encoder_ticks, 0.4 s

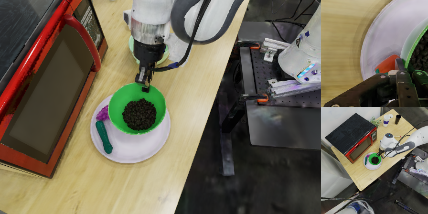R joints 14 12 6 -130 22 151 11, 532 219 105, 7 26 -96, 20 94 27, 3. Camera 464 547 637, 4 -45 -89, -100 -8 0
2209,2184,2113,567,2298,3770,2178,3

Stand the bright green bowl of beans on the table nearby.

2171,2063,2085,429,2327,3754,2090,0
